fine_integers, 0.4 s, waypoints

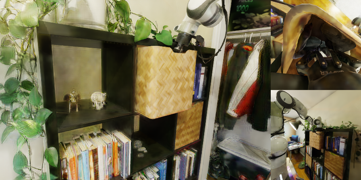R 598 27 248, 29 16 -94, -47 88 0, 34. Camera 75 690 257, 77 -60 -19, -61 -79 3
59754,2722,24815,-6878,27276,1200,3356

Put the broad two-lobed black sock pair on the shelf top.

59670,2885,23733,-7019,27071,1316,5
